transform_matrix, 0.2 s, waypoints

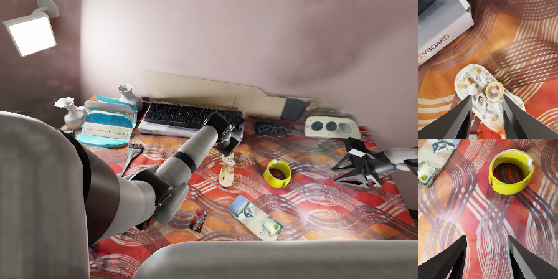R 418 -331 143, 17 63 -76, 96 -26 0, 41. L 595 -21 58, 33 -33 -89, -72 -69 -1, 30. Base. Camera 66 58 667, 69 0 -72, 0 -100 0
right matrix: 0.201 0.965 0.169 0.418 0.734 -0.263 0.626 -0.331 0.649 -0.002 -0.761 0.143; gripper: 0.041
left matrix: 0.611 -0.721 0.327 0.595 -0.643 -0.692 -0.326 -0.021 0.462 -0.011 -0.887 0.058; gripper: 0.030
base: 0.000 0.000 0.000

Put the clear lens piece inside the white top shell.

right matrix: 0.203 0.965 0.168 0.418 0.734 -0.263 0.626 -0.331 0.648 -0.004 -0.762 0.142; gripper: 0.040
left matrix: 0.633 -0.704 0.323 0.590 -0.634 -0.710 -0.306 -0.008 0.444 -0.011 -0.896 0.084; gripper: 0.042
